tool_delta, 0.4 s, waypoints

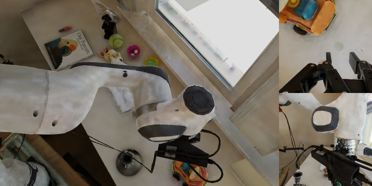R 114 759 192, -1 100 1, -98 -1 21, 37. Camera 812, -1 90 44, 100 1 0

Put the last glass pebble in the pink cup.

R508504543501500499501
